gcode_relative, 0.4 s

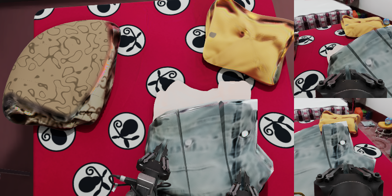R 322 -329 95, 82 -23 -53, -27 -96 0, 10. L 418 -121 95, 76 -38 -53, -44 -90 1, 10. Camera 101 -44 1356, 34 -3 -94, -9 -100 0

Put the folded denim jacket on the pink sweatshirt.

T1 G91 G1 X0.4 Y0.3 Z-0.5 A0.0 B0.0 C0.0 S0.0
T2 G91 G1 X0.1 Y-0.5 Z-0.6 A0.0 B0.0 C0.0 S0.0
